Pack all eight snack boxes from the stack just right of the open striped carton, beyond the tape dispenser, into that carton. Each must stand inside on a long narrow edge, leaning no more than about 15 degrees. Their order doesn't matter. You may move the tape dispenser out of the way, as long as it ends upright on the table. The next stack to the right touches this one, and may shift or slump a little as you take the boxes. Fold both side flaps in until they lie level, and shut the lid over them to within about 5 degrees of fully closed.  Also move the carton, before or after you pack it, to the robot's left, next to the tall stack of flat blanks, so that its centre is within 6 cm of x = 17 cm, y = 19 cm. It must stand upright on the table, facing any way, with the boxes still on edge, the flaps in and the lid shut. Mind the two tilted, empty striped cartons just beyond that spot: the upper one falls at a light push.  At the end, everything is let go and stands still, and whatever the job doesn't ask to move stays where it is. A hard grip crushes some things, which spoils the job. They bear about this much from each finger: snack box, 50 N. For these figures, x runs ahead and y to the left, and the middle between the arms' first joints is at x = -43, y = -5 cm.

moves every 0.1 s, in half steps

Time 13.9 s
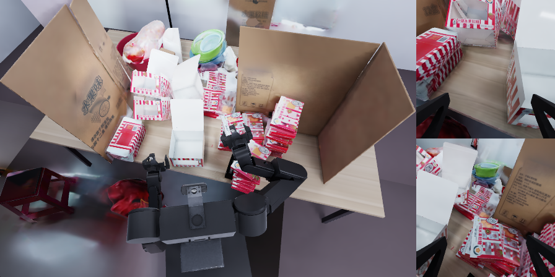C560 R528734400487529595593472522099e602750346 L419797392492538592600498509099e420808276

R483512522497494490500 L507502513488502501460
R463522544494488481500 L515510526476504499460
R466526553492492481500 L516494538482504500460
R460520556494492483500 L514502538480502500480
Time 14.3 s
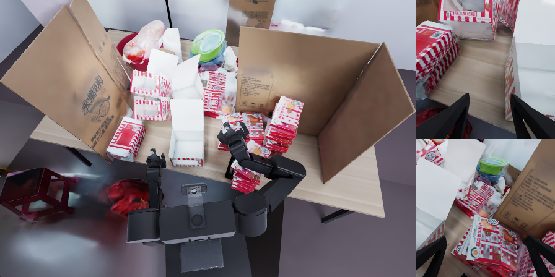C560 R523738406485535593587461529099e600748349 L421797396494549587600499508047e419808284

R453526557492488481500e471474541 L516516534472504499500
R458522556492490483500e473470541 L520512534476504499500
R462520556492490481500 L522506539478504500500
R453524557492488481500 L524514535472504499500
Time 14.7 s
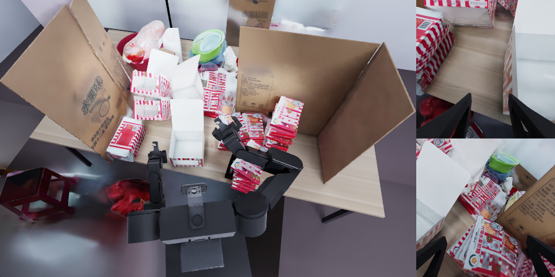C560 R515743416483542589578451538099e596744355 L423798401495564576600500506044e418806296

R456524553494490483500 L522512537476504499500
R456522553492490483500 L522508537476504499500
R455524557492490479500e461468542 L522514535472504499500
R458518556494492481500e459466540 L522510537476504497500
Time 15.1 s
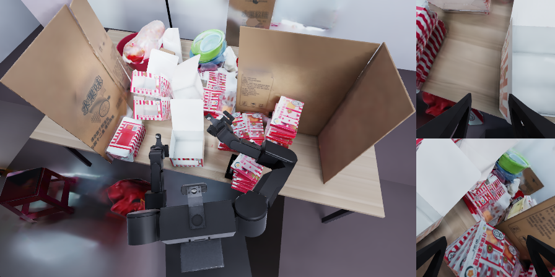C560 R508749426483549586567442547099e589740362 L426799408497576565600501504044e418803309

R458520556492490481500 L522510537476504499500
R453524557492488481500 L524516535472504499500
R458520556494492481500 L524514533474504499500e495472560
R458522554492492481500 L524510535474506499500e440450568
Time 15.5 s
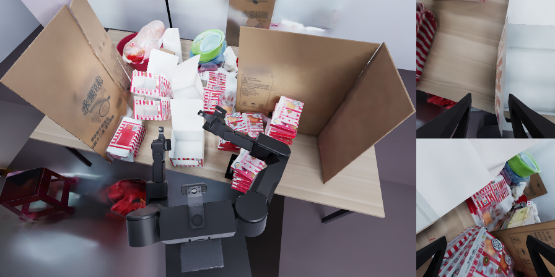C560 R500754435483556581554436555099e581736369 L431799414502586551600497502044e416796321

R455524557492488479500 L521514532472506501500
R458520556494490483500 L483514530474504515500e364388581
R460518556494492483500 L472512531474504519500e413390577
R458522556492490479500 L511516529470504503500
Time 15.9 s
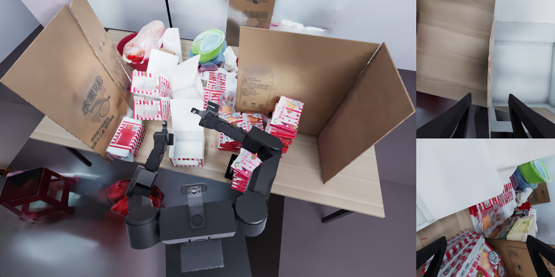C560 R493759445485562577539432562099e571731374 L434800419504594535600496498044e396778336

R458518554492492481500 L505512531475504509500
R456516555494492481500 L488510519485498506500
R460518556494492481500 L479514504493498505500
R464518552494494481500 L484514496e477470507
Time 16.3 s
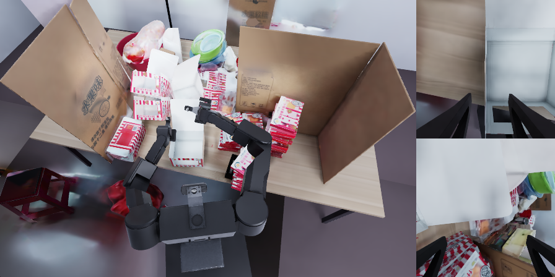C560 R485764455488568573524431568099e559726379 L436801423504596527600497497044e395768344

R478506534497498490500 L487512494e473464509
R483502530499498492500 L478500502499500510500
R481504528497496490500 L489492505
R475502527497496490500
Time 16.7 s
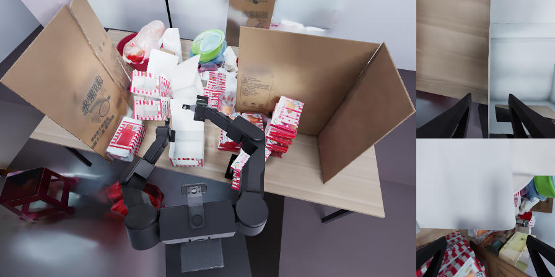C560 R482767460491571570517432571099e551723381 L434801422502596527600499497044e392765345

R471498521501496494500 L498504500e480462514
R482496520501498494500 Le480454516
R486500517499498494500 L482496502501500510500
R484496516500498496500 L492502497
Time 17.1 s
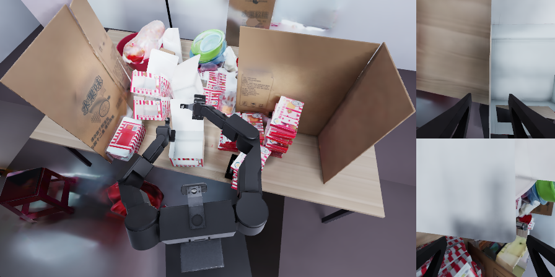C560 R480769463492572569513432572099e544721382 L434801423500596527600501497044e390760347

R480494514500496496500 L502506496
R483496512501496494500 L504506496e485464512
R485492512 L502506496e482456514
R487490507 L487494505503500506500
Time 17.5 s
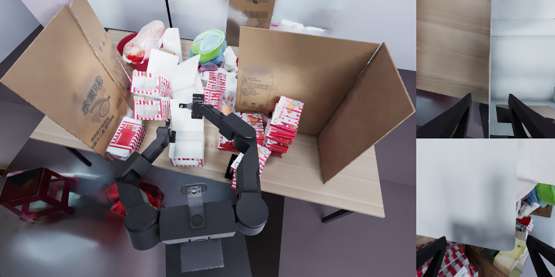C560 R479770465493573568510432573099e541720382 L434802422500597525600501497044e389756348

R488490503 L500492502
R490490501 L508500497
R490490501 L506502497
R490490501
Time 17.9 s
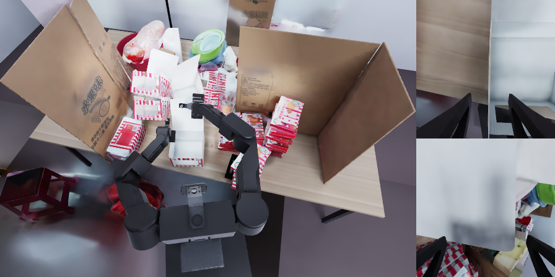C560 R479770465493573568510432573099e540720382 L434802422501597526600500498044e389756348

R490490501
R490490501
R492494501
R496498500
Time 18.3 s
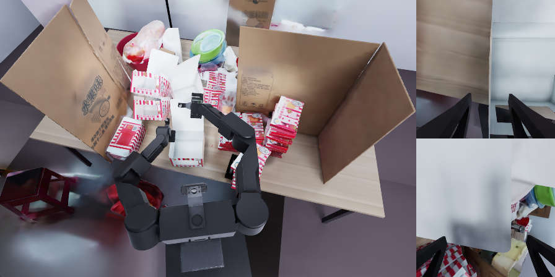C560 R477768465493572569510432572099e539719382 L434802422501597526600500498044e388755348

hold
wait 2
R497516508494500499500 L500530500500500500492
R494532513488500499500 L498560502500500500492
R498528514490504499500 L499562494496500500489
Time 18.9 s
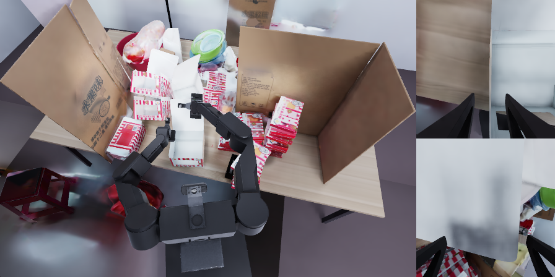C560 R476772466493575566508435575099e535719382 L433804424501595530600500497035e389756348

R500532516490504499500 L496584485490496501485
R502542520486502498500 L505586491492498499485e518522498
R504528517492506499500 L507582489492498499485e520520500
R507506511498506500500 L504572486494500503488
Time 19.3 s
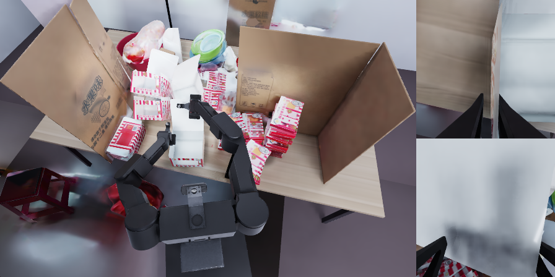C560 R474778468493579561508440579099e525719382 L433815424501596529600500497012e390758347

R510500503 L505550489494500499493
R513500506 L507536489494500499500
R511498505 L507524491
R510498503 L509522491
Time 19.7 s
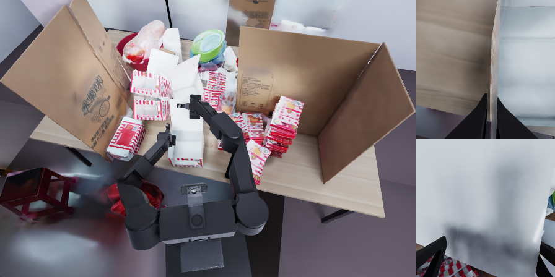C560 R475778468493579561508440579099e526719382 L432817424501596529600500497006e390760347

R506502499 L509522491494498499495
R505506492 L509522491494498499495
R503512488 L507518493
R498516482 L505518491
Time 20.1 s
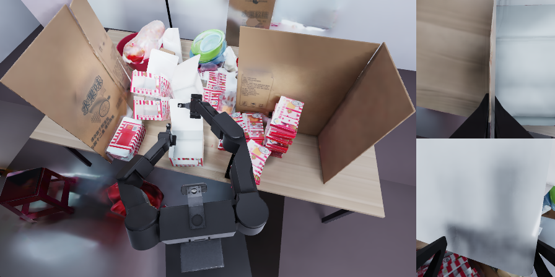C560 R476777468495578562508438578099e528719382 L433818424501596528600500498003e391760347

R494510463 L503518490
R492502445 L503518490
R491500435496494504500 L503518490
R489500434496494504500 L503518490
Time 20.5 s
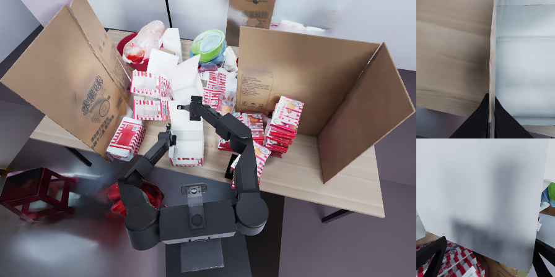C560 R477773461496578563510438578099e537721382 L433818424501596528600499498003e391760347

R487502432496494504500 L503518490
R487500432496494502500 L503518490
R496480443496494504500 L503518490
R503458454496494504500 L503518490
